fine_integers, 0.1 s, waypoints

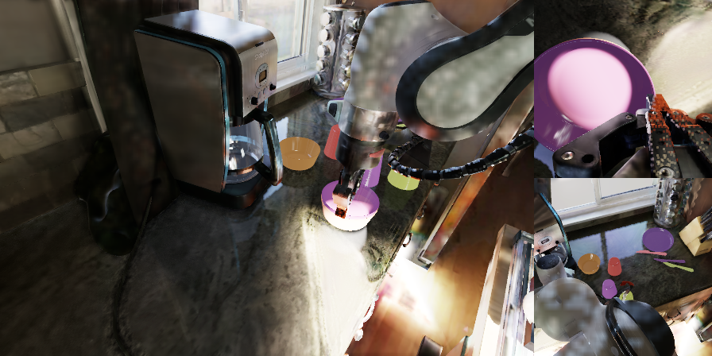R 403 140 65, -1 9 -100, -17 98 9, 2. Camera 263 537 442, 51 -61 -61, -75 -66 2
40313,14021,6533,2746,-31243,-1384,238

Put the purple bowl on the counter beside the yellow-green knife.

40324,14072,7846,2740,-31221,-1280,9
